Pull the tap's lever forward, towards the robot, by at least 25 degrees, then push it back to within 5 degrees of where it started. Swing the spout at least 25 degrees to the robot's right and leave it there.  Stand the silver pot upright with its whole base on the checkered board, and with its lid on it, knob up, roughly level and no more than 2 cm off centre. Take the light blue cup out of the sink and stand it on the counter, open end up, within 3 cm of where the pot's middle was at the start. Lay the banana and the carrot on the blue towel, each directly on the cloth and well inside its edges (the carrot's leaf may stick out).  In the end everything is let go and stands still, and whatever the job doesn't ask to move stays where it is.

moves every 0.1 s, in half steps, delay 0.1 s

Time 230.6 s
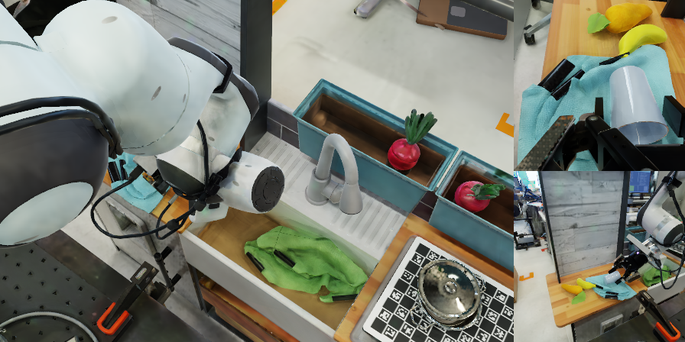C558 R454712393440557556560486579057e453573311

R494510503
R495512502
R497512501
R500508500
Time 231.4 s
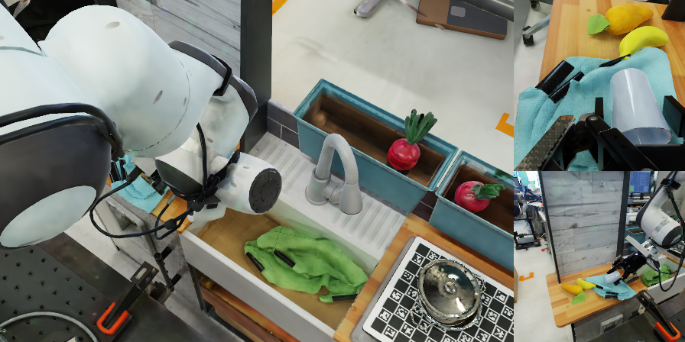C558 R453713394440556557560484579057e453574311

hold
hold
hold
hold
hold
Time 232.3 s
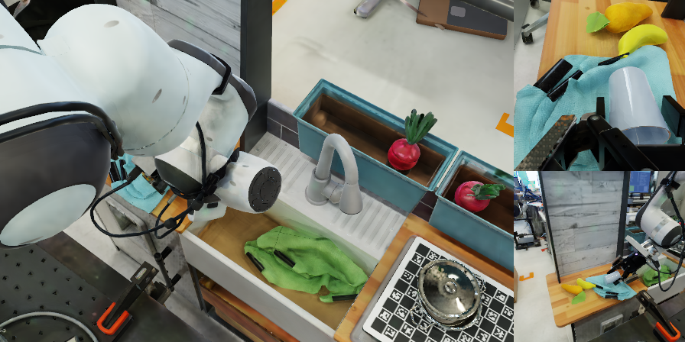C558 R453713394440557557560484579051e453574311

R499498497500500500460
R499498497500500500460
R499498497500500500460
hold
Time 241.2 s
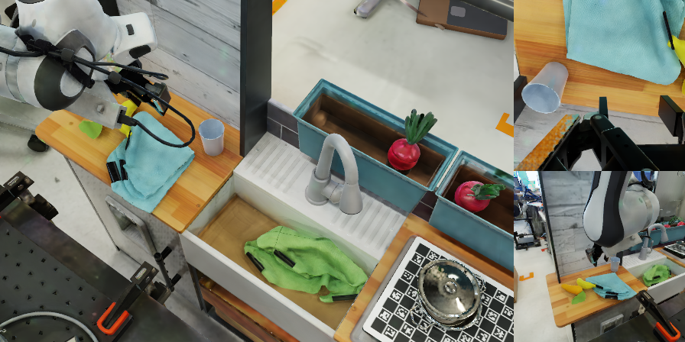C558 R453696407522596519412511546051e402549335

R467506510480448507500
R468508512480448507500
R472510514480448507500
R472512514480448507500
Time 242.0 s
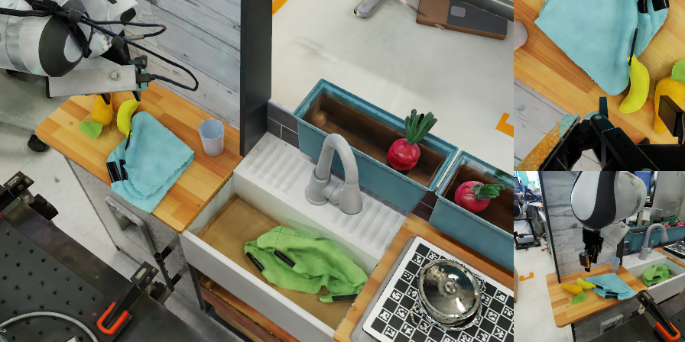C558 R439694411506599510401507491051e410546331

R492520507486470504500
R492522507486472504500
R493524510489476503500
R493526510489476503500
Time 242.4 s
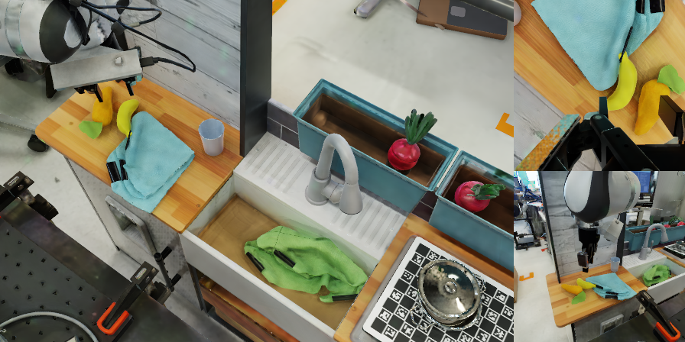C558 R436693412503600506403504476051e412546330

R493528510488476505500
R493530510488476505500
R500532509491484504500
R505532507494490503500
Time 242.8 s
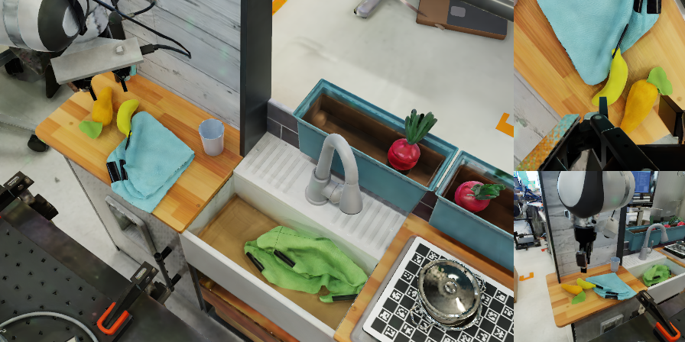C558 R433692413501600502407502464051e412546330

R509534505495496502500
R510534503
R510534503
R510532503
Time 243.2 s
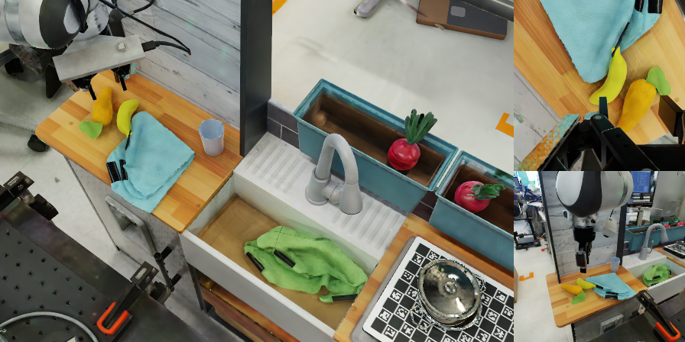C558 R433693413500600502408501462051e413547331

R509530505
R509522505
R505512503
R504502502
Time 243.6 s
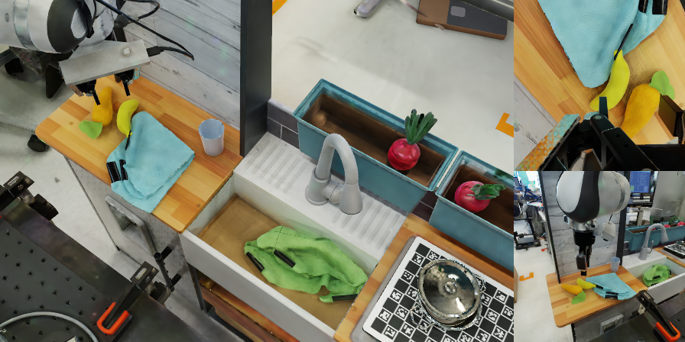C558 R434697413500600500408500462051e414550332

R502494501
R501492498
R499492497
R498494495
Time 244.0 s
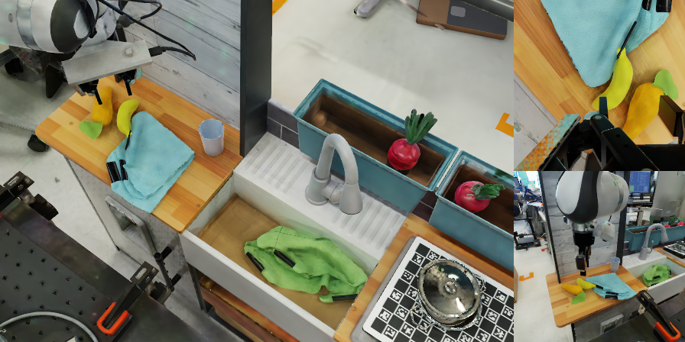C558 R434697414500600500408500462051e414551333

R498494495
R498494495
R498494495
R498494495
R498496495
R497496494
R497498494
R498498495
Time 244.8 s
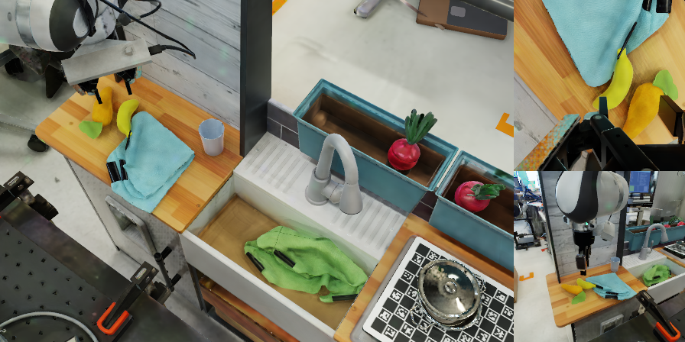C558 R434697414500600500408500461051e414551332

hold
hold
hold
hold
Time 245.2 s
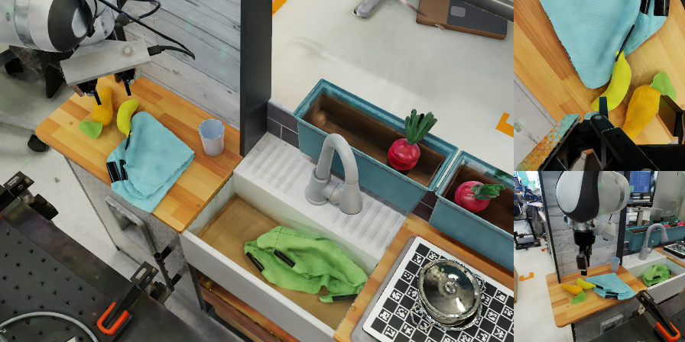C558 R434696413500600499408500461051e414550332

hold
R503524495502500501490
R506546485502500501490
R506560485502500501492
R506570494
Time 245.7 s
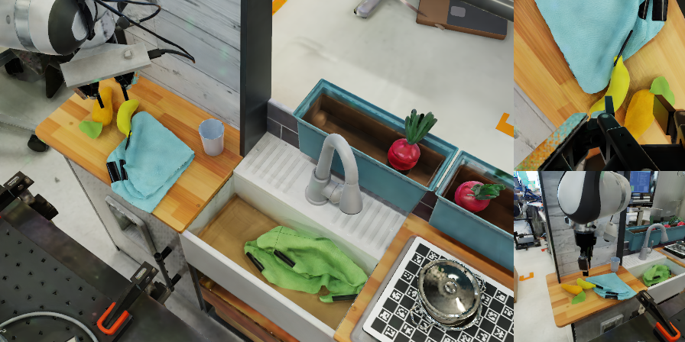C558 R434698411500600498408499462040e414551332

R506572506
R505572512504498500500
R506568519507498499500
R507566524507498499500
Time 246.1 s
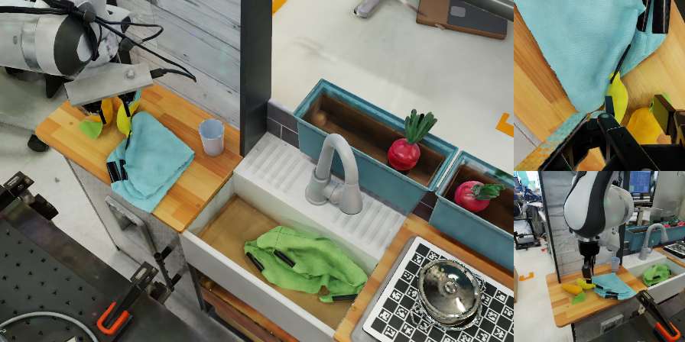C558 R434706408499600497407498462040e415555334

R509562525507498499500
R511558526505496498500
R511554526505496498500
R511552526505498498500
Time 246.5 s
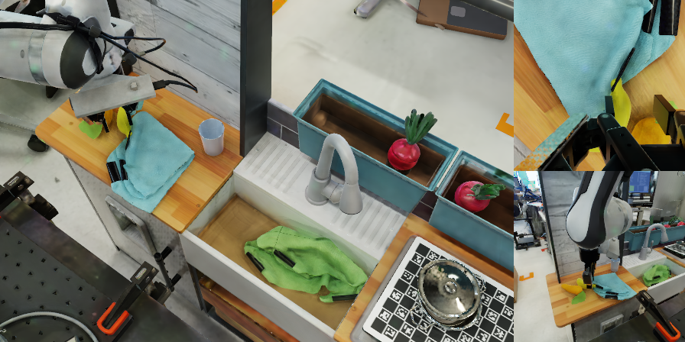C558 R434712408499600497408498462040e416559336

R509542525505498498500
R507534524505498498500
R507526524506498497500
R507520524506498497500
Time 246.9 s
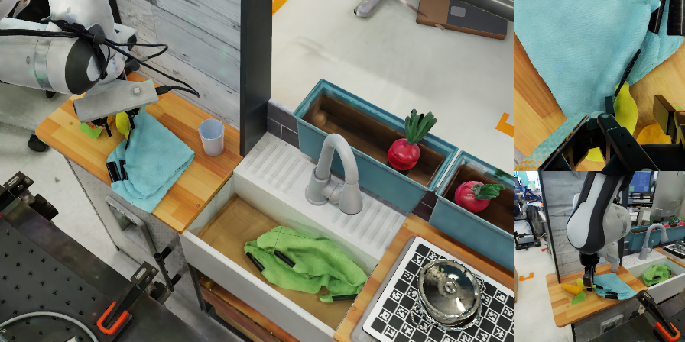C558 R434715408499600497408498462040e416562337

R506520523506498497500
R504518518
R502516513503500499460
R503510506502500501460
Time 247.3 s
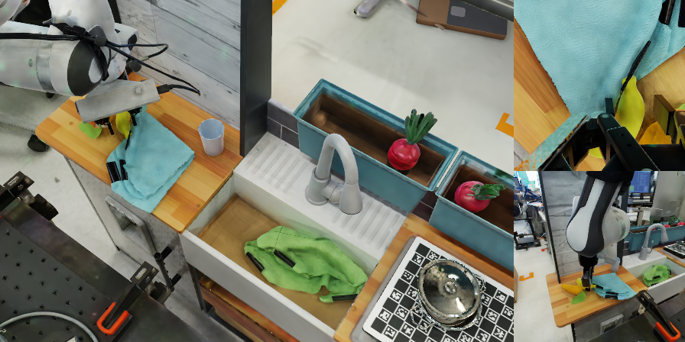C558 R435717410500600499408500461040e416564338

R503502504502500501462
R502498501500500500471
R499498497500500500476
R499498497500500500476
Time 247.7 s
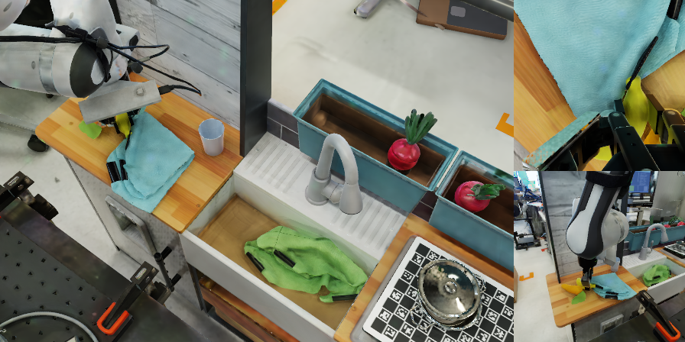C558 R435718411500600500408500461024e416566338

R499498497499502502476
R499498497
R499498497
R497498496
R497498496
R496470498
R495442497
R495416497
R494394490
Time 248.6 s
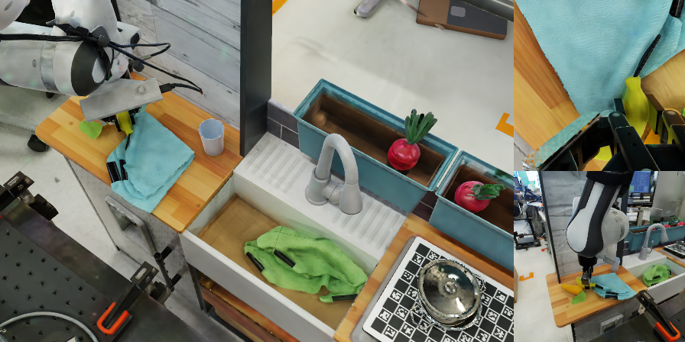C558 R436716412500600501408501461024e416565337

R492412482
R490438476
R487464473
R487482473
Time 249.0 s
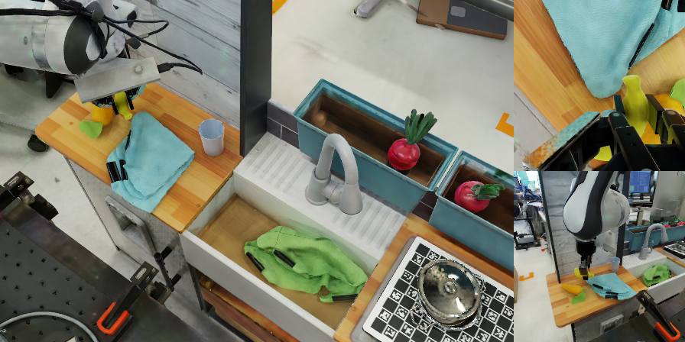C558 R436706414501600502408501461024e416558335

R488490475
R491488479
R492486485
R494486490
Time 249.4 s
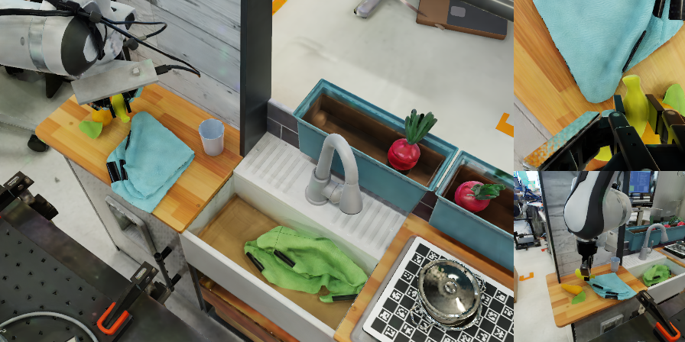C558 R435706412500600501408500461024e416556334

R497488494
R499494497
hold
R499504502
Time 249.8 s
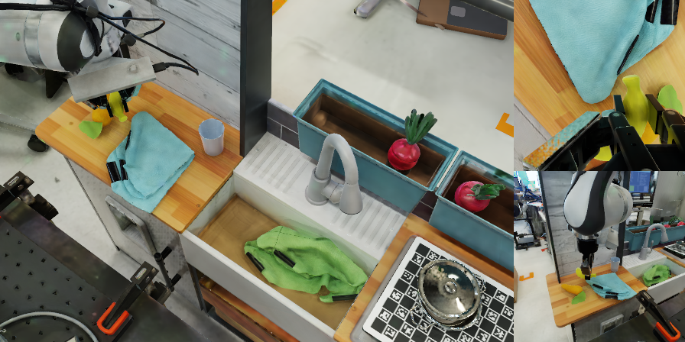C558 R435704411500600500408500461024e416554334

R501506503
R500506504
R500504504
R500504504
R500504504
R500504504
R500504504
R500504504
R501504503
R503504504
R503504504
R502504505
R502502505
R502502505
R503500504
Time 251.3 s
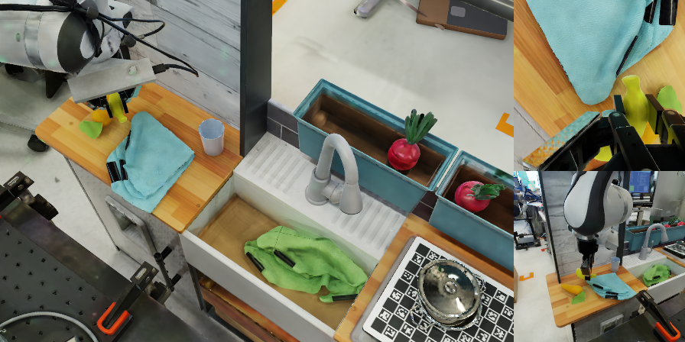C558 R435704410499600499408499462023e416554334

hold
hold
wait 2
R508498489501488498490
R518498480501476498490
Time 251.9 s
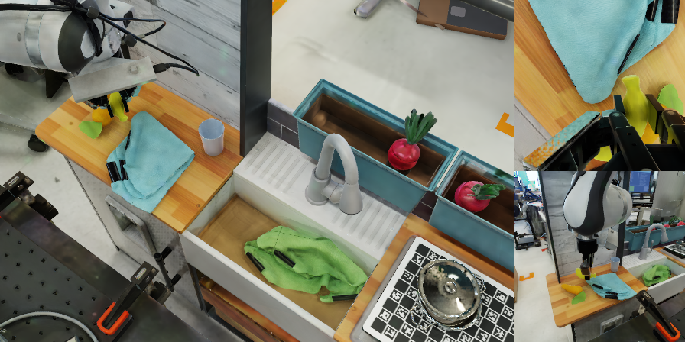C558 R435704411500600500408499461023e416555334

R532494465501460498490
R542492452501450498490
R547492446502444501490
R549490442502440501490
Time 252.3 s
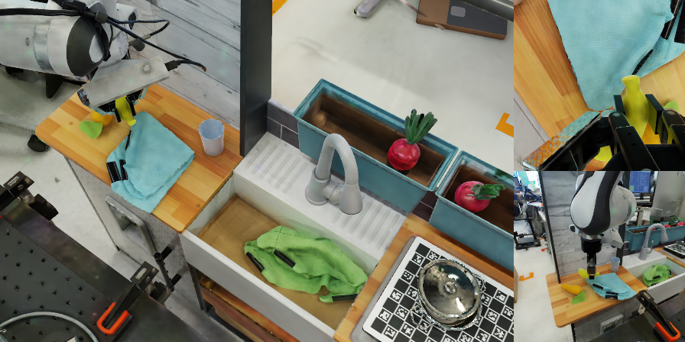C558 R439705408500600499415499447023e419555332

R551490443503438499490
R551492443503438499490
R548500449503440499490
R543506453503444499490
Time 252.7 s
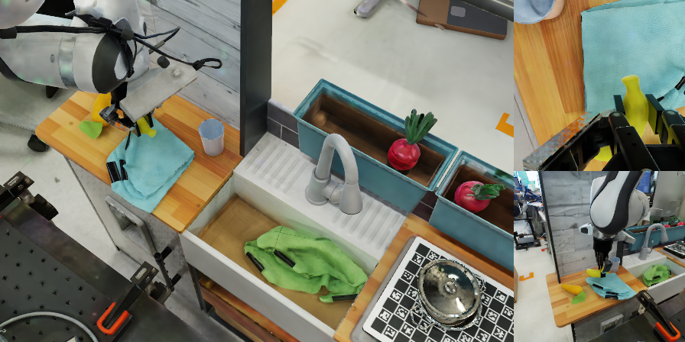C558 R449706401500600498433499426023e426555328

R529506468504458500490
R514516478504470500490
R503526486504478500490
R498530492503482499490
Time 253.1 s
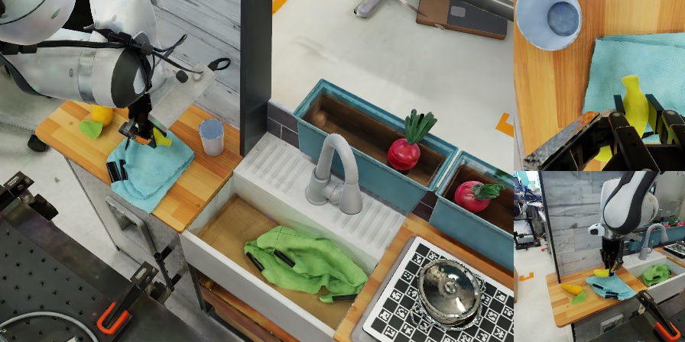C558 R455707396500600498447499415023e431555325

R496524495503486499490
R500522500504490497490
R503518504504492497490
R506518506504492497490
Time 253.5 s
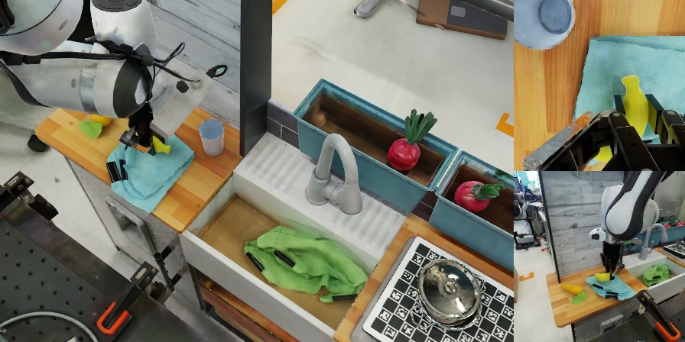C558 R454711394499600498450498413023e432557325

R507520504504492497490
R507522504504492497490
R507522504504494497490
R508516502504494497490
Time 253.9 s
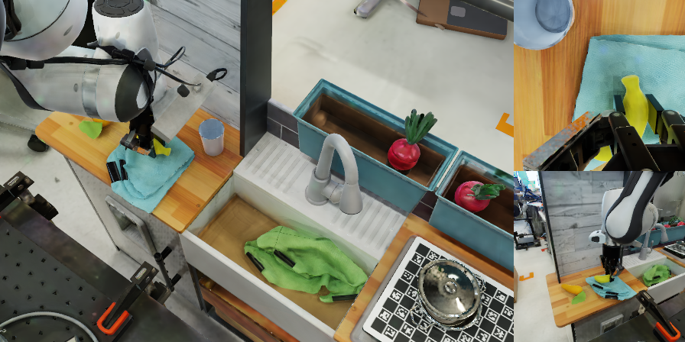C558 R453714394498600498451498413023e433559326

R507510504505494496490
R507506504505492496490
R508502502505492496490
R508502502502494496490
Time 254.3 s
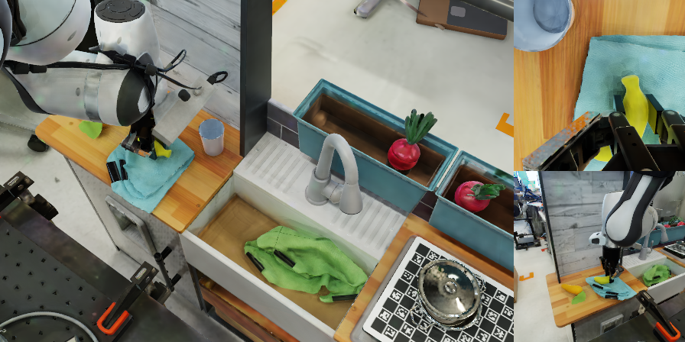C558 R453715395498600499451498413023e433561326

R506502501502494496490
R504502500502494496490
hold
hold
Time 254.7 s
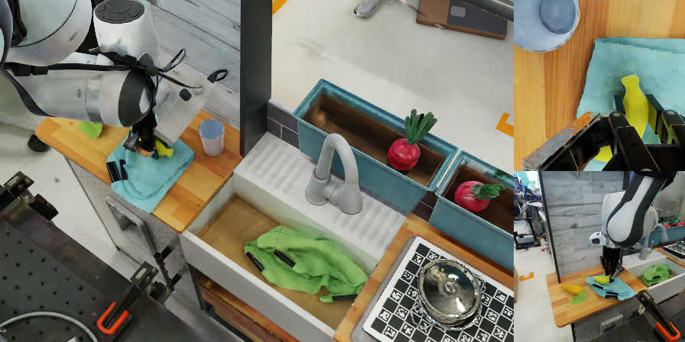C558 R454715395500600500452500412023e433561326

hold
hold
hold
hold
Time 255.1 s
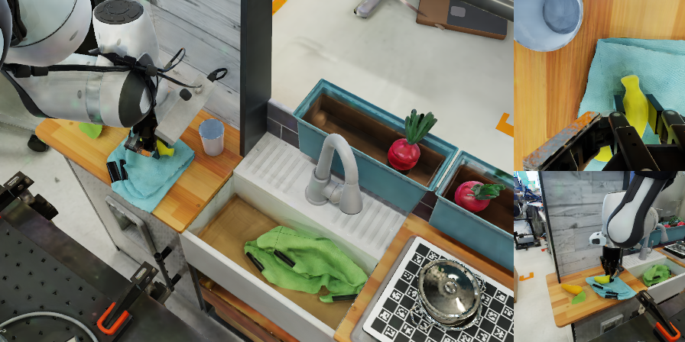C558 R455715395500600500453500412023e433561327

hold
hold
R497500496499502502515
R497500496499502502515
R497500496499502502515
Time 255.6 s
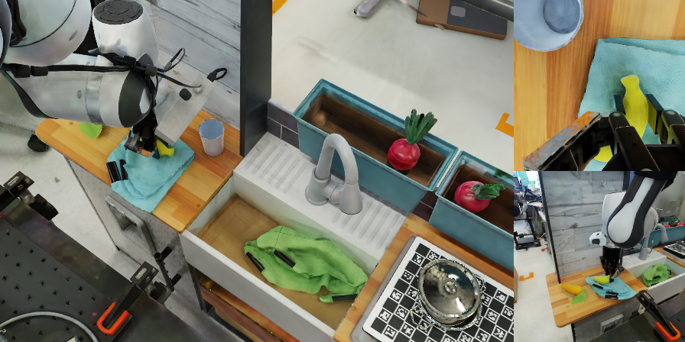C558 R455715395501600500454500411026e433561327

R498498499499502502509
R502496501
R503494504
R503494504
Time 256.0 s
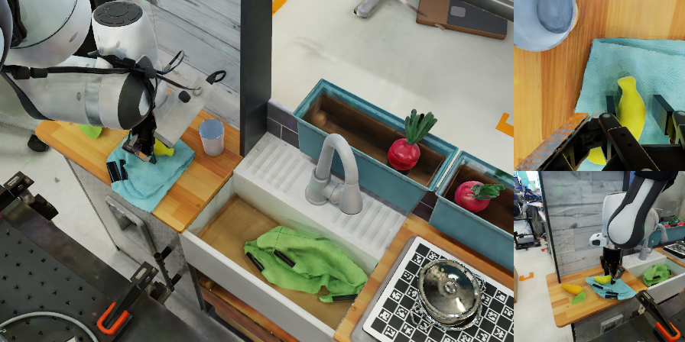C558 R454716394500600500453500411038e433561327

R503494504
R503494504
R501494503
R500494504
R498496504
R497496501
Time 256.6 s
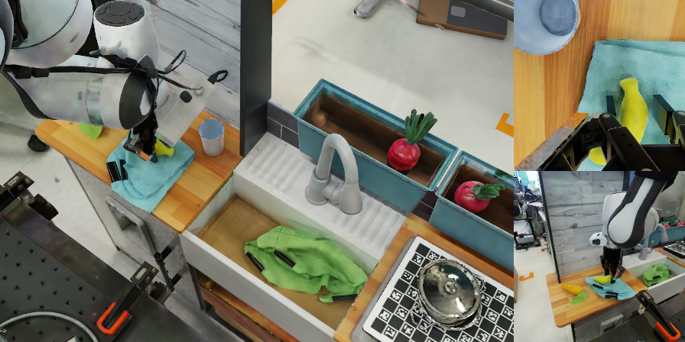C558 R455716395500600500453500412038e433561327

R491476500500504500500
R486454501500508500500
R461448509501524498523
R438450510501538498523
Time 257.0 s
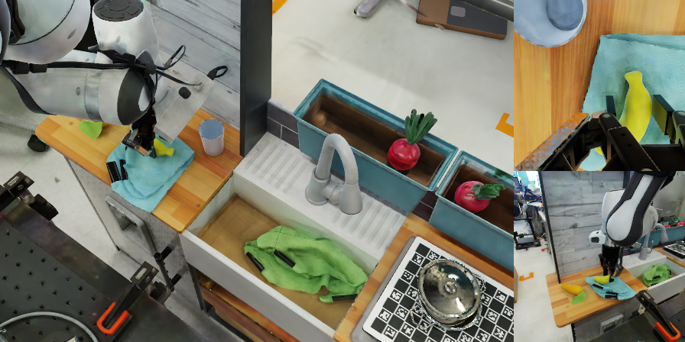C558 R454713397500600502451501413039e432560327

R421458512501546498520
R411464513503550499511
R417468519504554497500
R428470525505556496500
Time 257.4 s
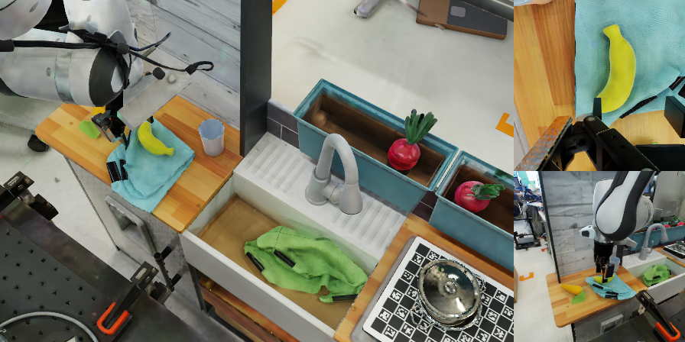C558 R443707401499600503433501426060e426554328

R437470532506556494500
R443470538507556495500
R449470548508556493500
R456470552507554495500
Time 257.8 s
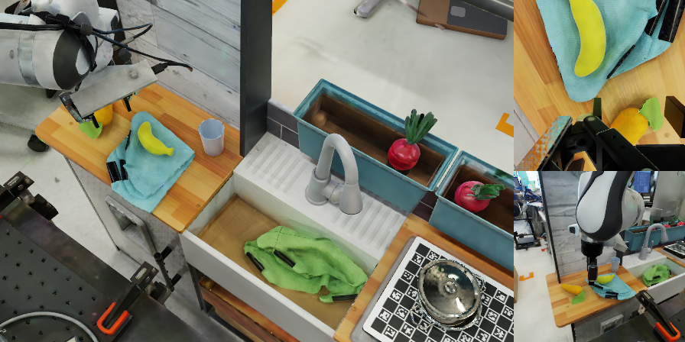C558 R433704406500600504418502443060e418551331

R474478540506540494500
R482482542506536494500
R490486540503532495500
R491490538503532495500
